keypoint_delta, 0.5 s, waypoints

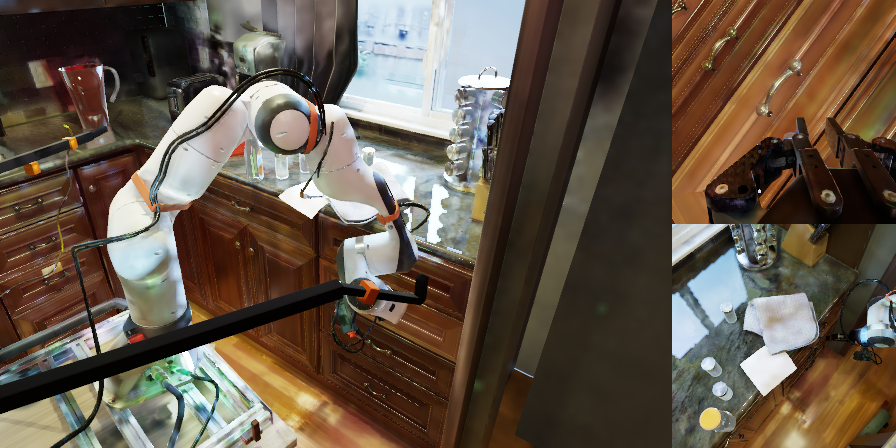R 129 832 995, 22 64 74, -23 -70 68, 24. Camera 639, 0 51 86, 100 0 0

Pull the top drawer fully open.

R489424497484477529530473505
